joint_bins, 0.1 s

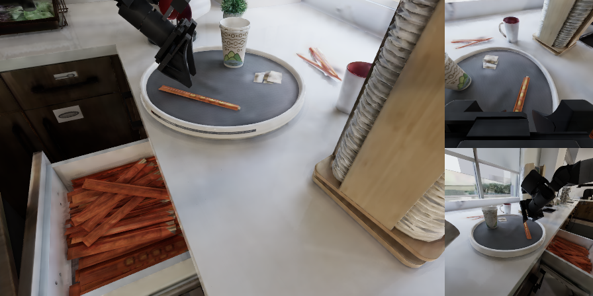R joints 8 142 129 -40 37 37, 592 -1 83, 55 -54 -64, -67 -74 4, 59. Camera 300 -493 393, 46 56 -69, 79 -62 2

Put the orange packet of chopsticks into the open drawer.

130 131 130 126 136 137 189
